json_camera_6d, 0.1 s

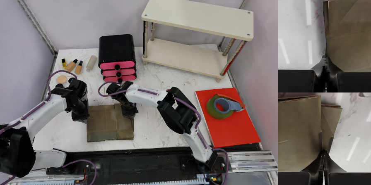R -42 130 898, 5 39 92, 98 -18 2, 0. L -264 141 840, 4 39 92, 99 -15 2, 0. Camera 858, -2 -51 -86
{"right": {"position": [-0.042, 0.130, 0.898], "rotation": [-0.173, -0.903, 0.392, 0.984, -0.180, 0.021], "gripper": 0.000}, "left": {"position": [-0.264, 0.141, 0.840], "rotation": [-0.147, -0.907, 0.395, 0.988, -0.150, 0.023], "gripper": 0.000}}

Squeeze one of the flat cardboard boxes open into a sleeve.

{"right": {"position": [-0.052, 0.136, 0.905], "rotation": [-0.154, -0.910, 0.386, 0.988, -0.150, 0.040], "gripper": 0.000}, "left": {"position": [-0.237, 0.123, 0.832], "rotation": [-0.161, -0.909, 0.384, 0.978, -0.200, -0.065], "gripper": 0.000}}
